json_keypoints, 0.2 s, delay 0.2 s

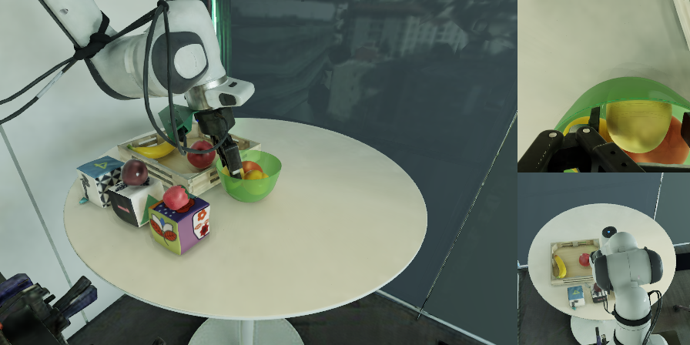R 598 -50 70, 21 -13 -97, 53 85 0, 72. Camera 156 -412 387, 73 48 -49, 56 -83 3
{"arm": {"points": [573.4, -33.7, 185.9, 573.9, -88.5, 69.7, 622.8, -11.1, 69.5]}}

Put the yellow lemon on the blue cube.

{"arm": {"points": [571.6, -36.2, 181.3, 572.0, -91.5, 65.4, 621.2, -14.5, 64.8]}}
